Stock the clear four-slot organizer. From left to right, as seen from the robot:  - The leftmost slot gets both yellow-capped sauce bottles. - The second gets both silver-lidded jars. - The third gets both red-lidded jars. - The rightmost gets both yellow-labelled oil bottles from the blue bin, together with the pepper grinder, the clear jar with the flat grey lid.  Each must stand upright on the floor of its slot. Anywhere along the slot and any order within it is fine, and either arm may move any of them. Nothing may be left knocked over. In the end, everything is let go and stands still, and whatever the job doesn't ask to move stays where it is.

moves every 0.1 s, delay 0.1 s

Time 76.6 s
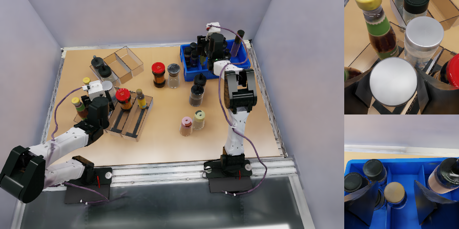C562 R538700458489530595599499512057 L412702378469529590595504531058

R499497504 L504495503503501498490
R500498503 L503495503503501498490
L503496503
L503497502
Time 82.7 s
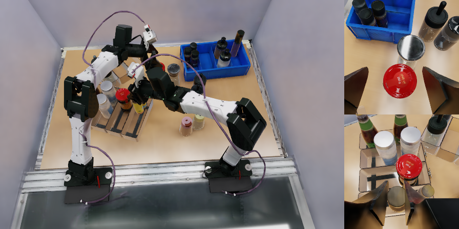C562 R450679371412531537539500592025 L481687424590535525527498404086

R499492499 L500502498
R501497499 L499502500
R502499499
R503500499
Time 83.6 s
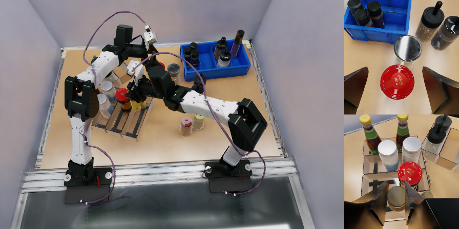C562 R448675371411527536537499593025 L482687424591535523525497403086

R502507500
R501507500
R501506500
R501505500
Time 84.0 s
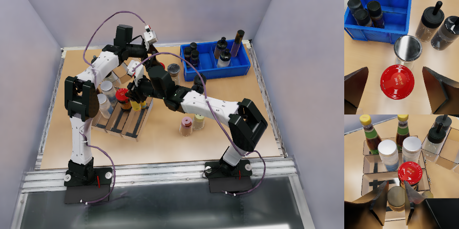C562 R449675371411527536537499593025 L482687424591535523525497403086

R501504500
R501504500
R501503501
R500501501
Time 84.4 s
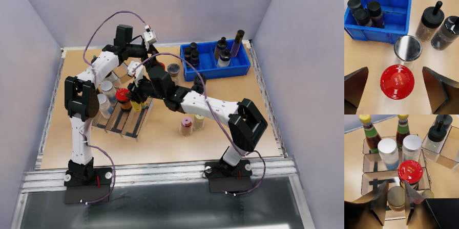C562 R449676371411528536537500593025 L482687424591535523525497403086

hold
R497505504 L501506501502499500500
R495510507501501501490 L502511501503499499500
R494521507 L503524500503499499500
R494533508 L502537498
R495544507 L503538498
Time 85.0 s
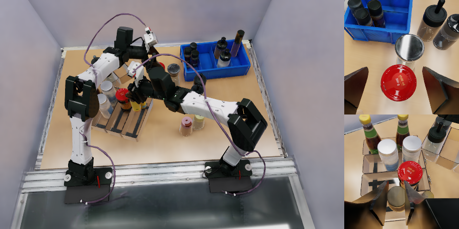C562 R449678371411526536537499593025 L482691424591534523525498403086

R496548506 L503535499
R496540506 L504530500501500500500
R496531506501501502490 L503529499
R496521507502501502490 L503525499
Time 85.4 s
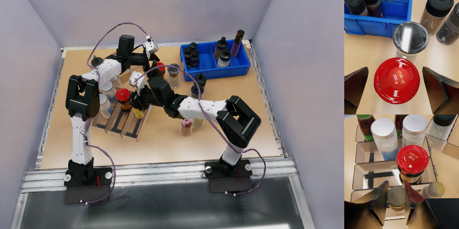C562 R449693371411530535537500593025 L482700424591534523525499403086

R496515506502501502490 L503522497
R497513505 L502519496
R498514505 L502517495
R499513504 L502515495
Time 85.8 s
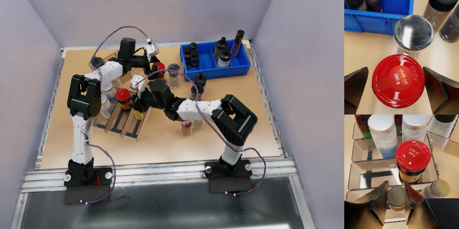C562 R449696371411529536537500593025 L482704424591534523525499403086

R498511505 L502513495
R498509504 L502511496
R498507505 L502511495
R498507504 L502511495
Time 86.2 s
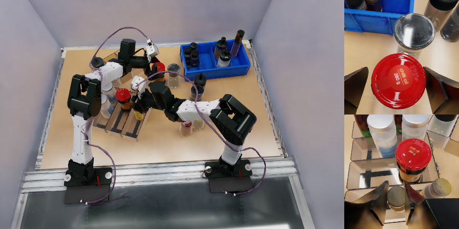C562 R448697371411528536537500593025 L482705424591533523525500403086

R499508504 L501511495
R499508504 L501510495
R500505503 L502507497
R500501502 L501503499
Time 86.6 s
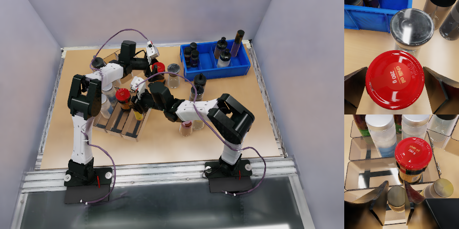C562 R448699372411528536537500593025 L482707423591534523525498403086

hold
hold
hold
hold
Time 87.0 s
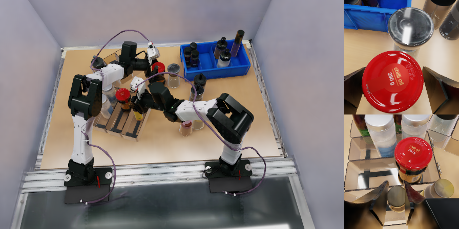C562 R448699372411528536537500593025 L483708423591535523525499403086

hold
R500502500 L499499500499500500463
R500505501 L499499500499500500463
R500509501 L499499500499500500473
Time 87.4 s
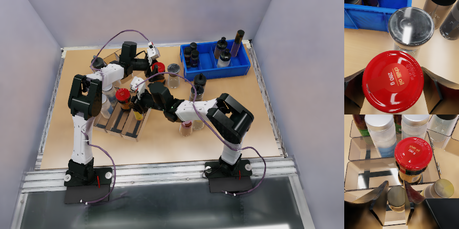C562 R448699372411528536537500593025 L483708423591535523525499403071

R500512500 L499499500499500500485
R501515499 L499499500499500500485
R501515499 L500499500499500500485
R503516498497500497523 L502472502504501498490
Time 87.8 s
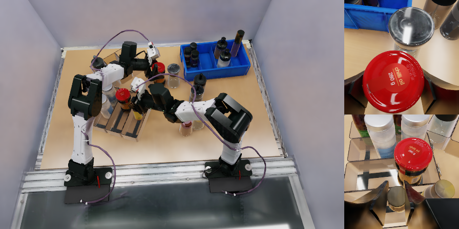C562 R447700372410526536537499593025 L483708423591535523525499403066

R504518496496500495523 L505445504508503495490
R505519495495500494520 L504423499508502495490
R505519495495500494500 L502402495508501495490
R506519496495500494500 L500377487511499494490
